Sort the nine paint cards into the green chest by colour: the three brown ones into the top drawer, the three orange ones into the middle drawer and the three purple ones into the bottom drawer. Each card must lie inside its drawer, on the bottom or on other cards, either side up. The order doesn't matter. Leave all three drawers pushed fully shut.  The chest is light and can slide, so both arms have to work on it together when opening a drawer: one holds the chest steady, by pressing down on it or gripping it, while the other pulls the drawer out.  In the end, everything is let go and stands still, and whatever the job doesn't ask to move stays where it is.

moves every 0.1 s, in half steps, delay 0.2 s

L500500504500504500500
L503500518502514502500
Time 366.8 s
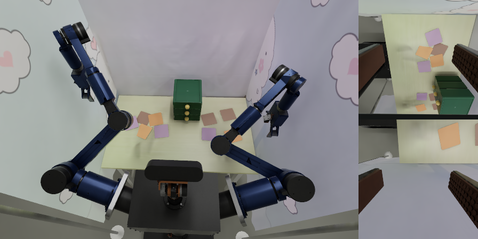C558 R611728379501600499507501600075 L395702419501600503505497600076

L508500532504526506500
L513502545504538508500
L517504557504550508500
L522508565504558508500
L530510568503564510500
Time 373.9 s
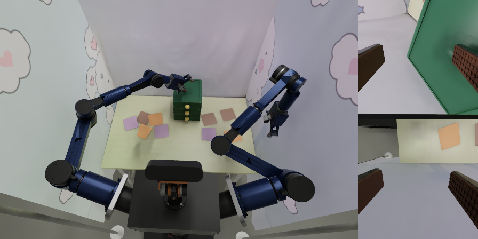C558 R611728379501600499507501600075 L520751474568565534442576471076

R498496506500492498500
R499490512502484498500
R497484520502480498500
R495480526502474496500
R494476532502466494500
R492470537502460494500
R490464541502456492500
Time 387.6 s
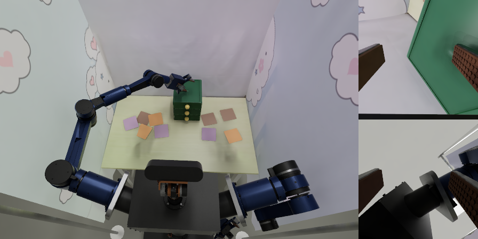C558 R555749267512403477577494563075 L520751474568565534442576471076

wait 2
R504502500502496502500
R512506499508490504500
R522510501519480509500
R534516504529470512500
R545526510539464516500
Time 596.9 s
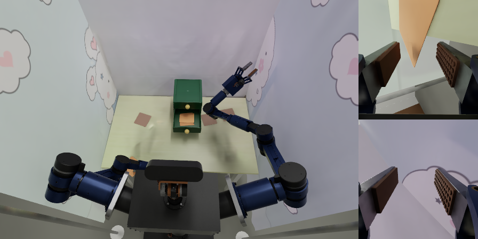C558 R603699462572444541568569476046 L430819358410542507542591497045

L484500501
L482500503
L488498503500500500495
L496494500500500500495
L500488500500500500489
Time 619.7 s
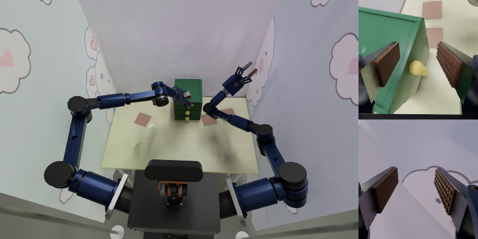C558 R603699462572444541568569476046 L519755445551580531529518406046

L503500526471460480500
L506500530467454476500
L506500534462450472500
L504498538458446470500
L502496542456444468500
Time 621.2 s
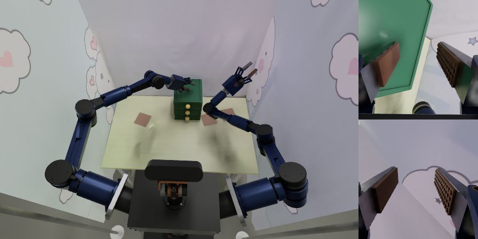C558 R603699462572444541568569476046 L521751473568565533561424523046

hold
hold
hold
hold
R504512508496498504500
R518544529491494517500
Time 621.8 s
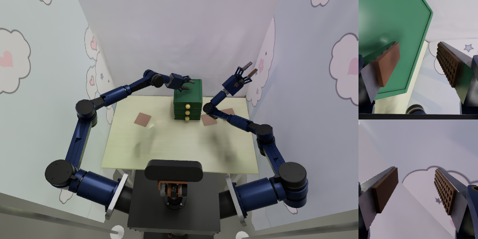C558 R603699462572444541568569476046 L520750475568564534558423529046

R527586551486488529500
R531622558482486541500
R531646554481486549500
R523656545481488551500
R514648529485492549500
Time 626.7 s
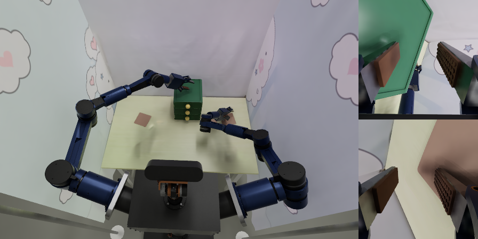C558 R593812460562564546448577462045 L520750475568564534558423529046

R497500490500502500500
R499502490
R499502490500502500500
R499500490
R500500492498502500500
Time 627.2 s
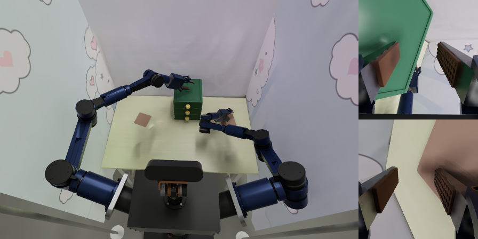C558 R593812458563564545448577464045 L520750475568564534558423529046

R500500494
R498500494500502500500
R500502494
R498502494
R500500496
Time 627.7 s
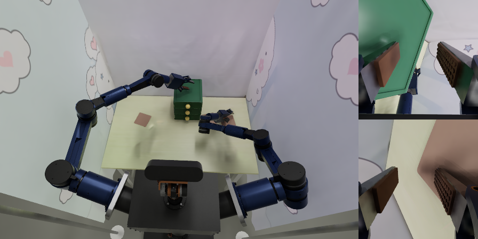C558 R593812456563564543447577464045 L520750475568564534558423529046

R500500496
R500500494500502500500
R500502494
R498502496
R500500494
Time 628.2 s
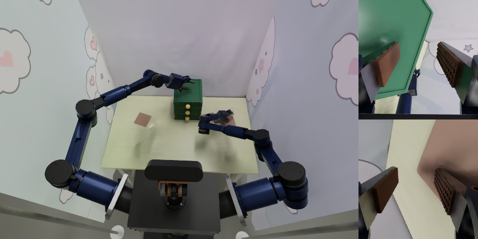C558 R593812455564564543447577465045 L520750475568564534558423529046

R500500494500502500500
R500502496
R498502494
hold
hold
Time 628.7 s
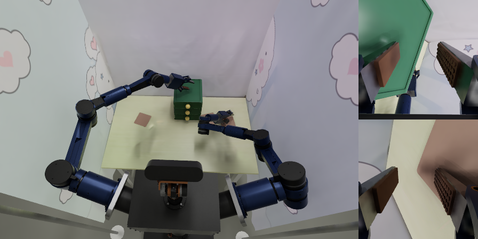C558 R593812453564564542446577465045 L520750475568564534558423529046

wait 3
R499500488500504500500
R497500476500508500500
R497500484
R497500486500504502500
R497500476500506502500
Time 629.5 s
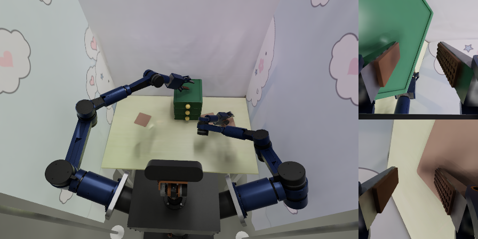C558 R593812450566564540445577467045 L520750475568564534558423529046

R497500486
R497500486500504500500
R497500476500508500500
R494500472500510500500
R495500474500508500500
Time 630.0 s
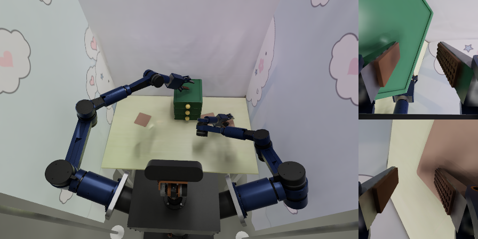C558 R592812445567564537443577470045 L520750475568564534558423529046

R495500484
R497500484500506500500
R497500476500508500500
R493500474500508500500
R494500472500508500500
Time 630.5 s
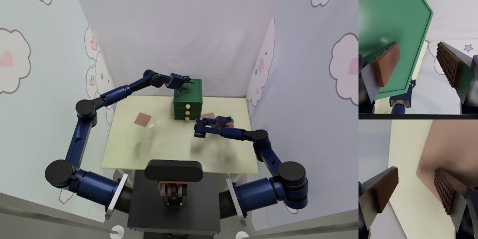C558 R591812439570564532441577474045 L520750475568564534558423529046

R495500484
R497500484500504500500
R497500476500508500500
R493500474500508500500
R493500474500508500500
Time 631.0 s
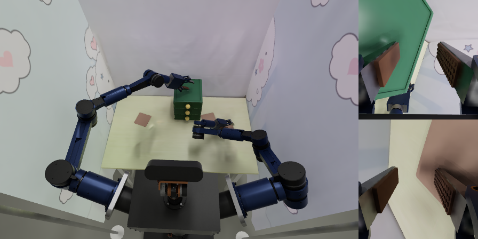C558 R590812433572564527439577478045 L520750475568564534558423529046

R495502484
R497500484500504500500
R497500474500508500500
R494500472500508500500
R493500474500508500500
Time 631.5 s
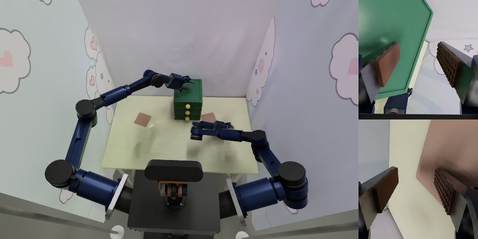C558 R589812427573564522438577483045 L520750475568564534558423529046

R495500484
R495500484500504500500
R495500476500506500500
R495500474500508500500
R495500474500508500500
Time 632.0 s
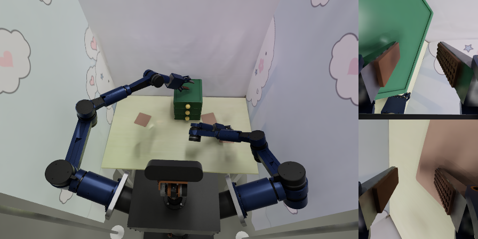C558 R588812420575564518437577487045 L520750475568564534558423529046

R495500484
R497500484500504500500
R495500474500506500500
R495500474500506500500
R495500474500508500500
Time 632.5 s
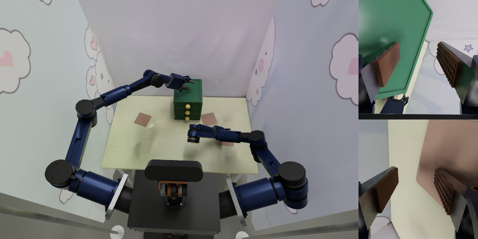C558 R586812414576564513437577490045 L520750475568564534558423529046

R495500484
R495500484498504500500
R497500474500506500500
R495500474500508500500
R495500474500508500500
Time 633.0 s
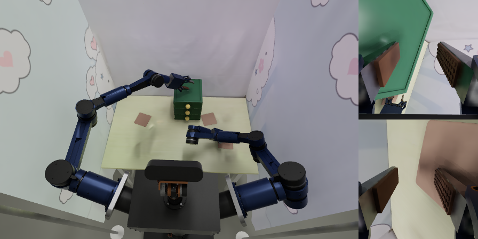C558 R585812408576564509436577494045 L520750475568564534558423529046

R497500484
R497500484500504500500
R497500476500506500500
R495500474498506500500
R495500474498506500500
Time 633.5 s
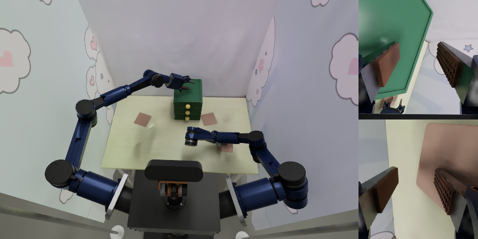C558 R584812402577564504436577498045 L520750475568564534558423529046

R497500484
R499500484500504500500
R497500476500508500500
R497500474500508500500
R497500474500506502500
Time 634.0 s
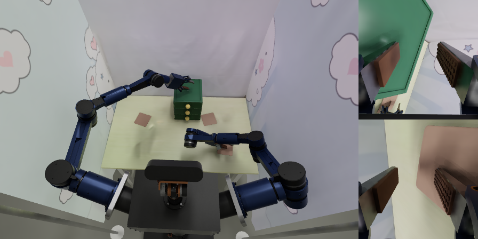C558 R583812396577564500436577501045 L520750475568564534558423529046

R496500472500506502500
R497500474
R497500474500504500500
R497500474500506500500
R497500474
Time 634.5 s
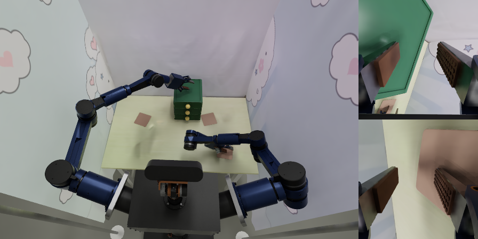C558 R582812388576565495435576505045 L520750475568564534558423529046

R499500474500502500500
R499500474
R499500476500502500500
R499500474
R498500472
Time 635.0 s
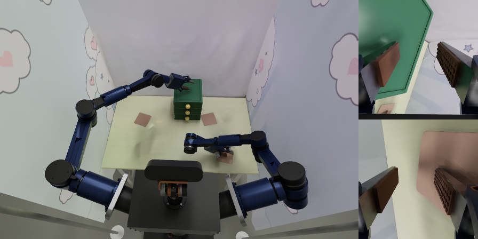C558 R581812381576565493436576507045 L520750475568564534558423529046

R499500474
R499500476
R501500478
R501500480
R501500482
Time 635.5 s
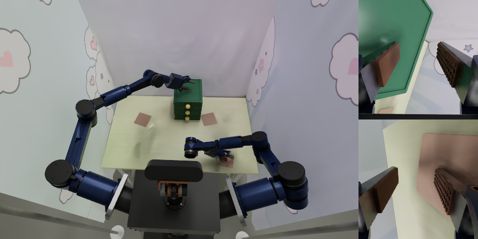C558 R581812374576565493436576507045 L520750475568564534558423529046

R501500482
R501502484
R499502488
R499500488
R501500488
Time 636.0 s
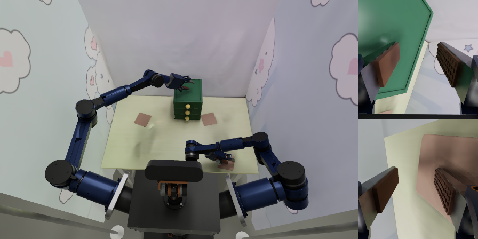C558 R581813369576565493436576507045 L520750475568564534558423529046

R501500490
R500500492
R500500492
R500500492
R502500492
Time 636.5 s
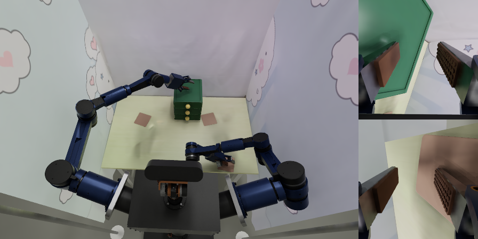C558 R581813366576565493436576507045 L520750475568564534558423529046

R502500494
R500500496
R500500494
R500500496
R500500496
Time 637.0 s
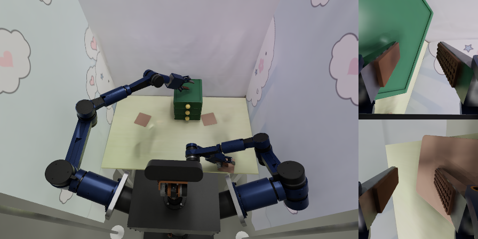C558 R581813365576565493436576507045 L520750475568564534558423529046

R500500496
R502500496
R502500496
R500500496
R500500496
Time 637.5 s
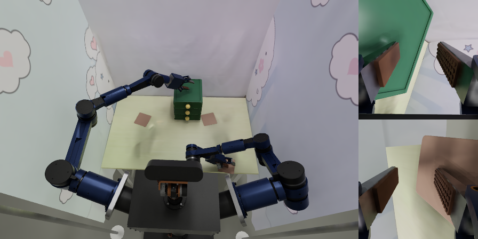C558 R581813363576565493436576507045 L520750475568564534558423529046

R500500496
R502500496
R502500496
hold
hold
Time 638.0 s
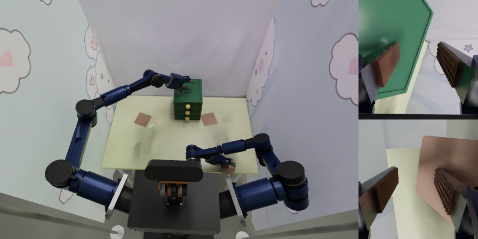C558 R581813362576565493436576507045 L520750475568564534558423529046

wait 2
R499500490
R501500480
R503500480
R501500482
R501500482
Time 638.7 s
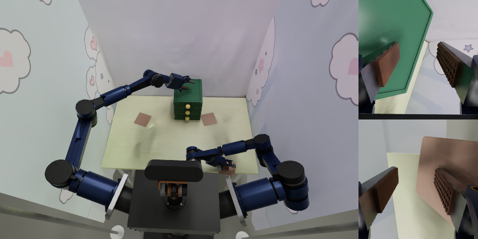C558 R581813359576565493436576507045 L520750475568564534558423529046

R501500488
R502500496
hold
R500498500
R500494500
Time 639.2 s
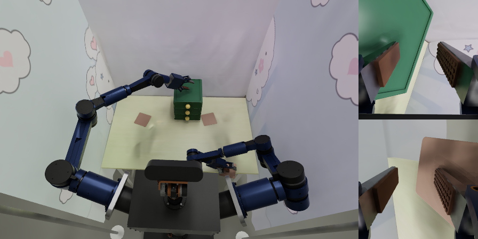C558 R582813356576565493435576507045 L520750475568564534558423529046

R500484500
R500474502
R500472502
R500472502
R500478502
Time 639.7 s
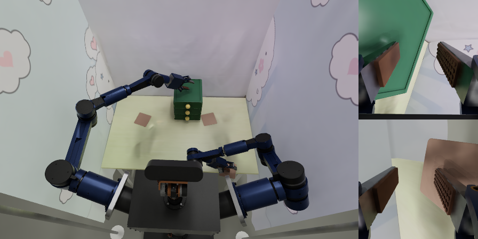C558 R582809356576565492435576507045 L520750475568564534557423529046

R500492502
hold
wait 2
R497500510500498500500
R488506537500488504500
R480512569502478508500
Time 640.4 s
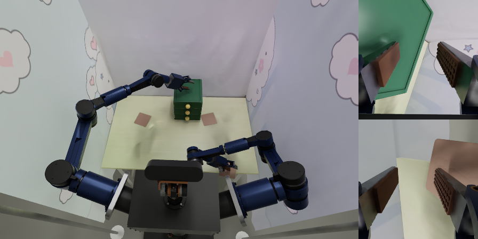C558 R582806356576565492435576507045 L520750475568564534557423529046

R473510596504470508500
R466504612504462506500
R465496618506460504500
R464486616506460502500
R468480602506464498500
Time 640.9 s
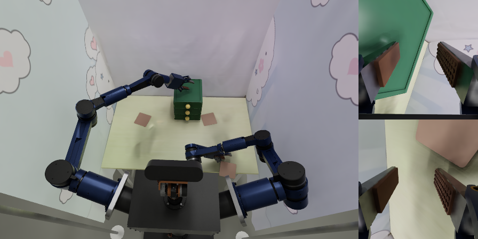C558 R575807380571569515432572490045 L520750475568564534557423529046

R474480578506474496500
R484488545504484496500
R495496516502494498500
hold
hold
